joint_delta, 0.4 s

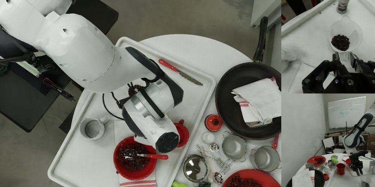R joints -5 35 2 -115 15 121 17, 471 27 84, -44 25 -86, 51 86 -1, 26. Camera 561 -108 1120, -10 15 -98, 82 57 0

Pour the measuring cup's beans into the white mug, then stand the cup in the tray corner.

R498494500499502499501474
